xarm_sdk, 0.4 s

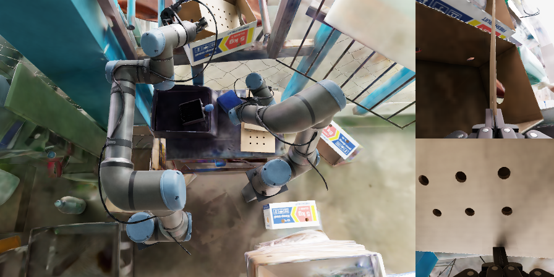R 470 -484 627, 20 -36 -91, 60 78 -18, 0. L 590 -207 1130, 44 -73 -53, -21 -65 72, 4. Camera -101 50 2031, 28 -11 -95, -36 -93 0
right.set_servo_cartesian([469.6, -484.0, 626.7, -169.0, 21.9, 146.3])
right.set_gripper_position(0)
left.set_servo_cartesian([589.5, -206.7, 1129.6, 126.0, -26.3, 13.3])
left.set_gripper_position(39)

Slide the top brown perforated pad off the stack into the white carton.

right.set_servo_cartesian([469.4, -484.0, 626.6, -169.0, 21.9, 146.2])
right.set_gripper_position(1)
left.set_servo_cartesian([584.4, -229.3, 1117.4, 128.9, -18.6, 19.7])
left.set_gripper_position(18)
